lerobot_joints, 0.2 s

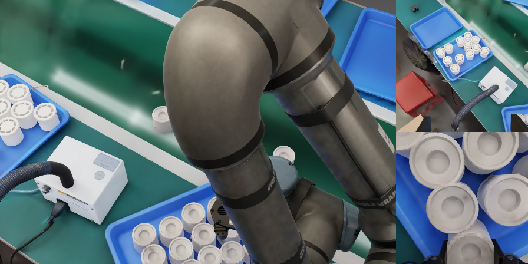R joints -50 -136 -160 25 90 -27, 264 -180 46, 0 0 -100, 91 -41 0, 51. L joints -43 -53 -110 -85 71 43, 371 301 627, 47 3 -88, 1 -100 -3, 87. Camera -74 65 1057, 54 -18 -82, -32 -95 0
{"right_j1.pos": -50.5, "right_j2.pos": -135.5, "right_j3.pos": -160.0, "right_j4.pos": 25.3, "right_j5.pos": 89.9, "right_j6.pos": -26.5, "right_grip.pos": 58, "left_j1.pos": -43.3, "left_j2.pos": -53.1, "left_j3.pos": -110.0, "left_j4.pos": -85.3, "left_j5.pos": 71.1, "left_j6.pos": 42.5, "left_grip.pos": 100}

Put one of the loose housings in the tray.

{"right_j1.pos": -50.4, "right_j2.pos": -135.7, "right_j3.pos": -159.8, "right_j4.pos": 25.3, "right_j5.pos": 89.9, "right_j6.pos": -26.6, "right_grip.pos": 71, "left_j1.pos": -43.3, "left_j2.pos": -53.1, "left_j3.pos": -110.0, "left_j4.pos": -85.3, "left_j5.pos": 71.1, "left_j6.pos": 42.5, "left_grip.pos": 100}
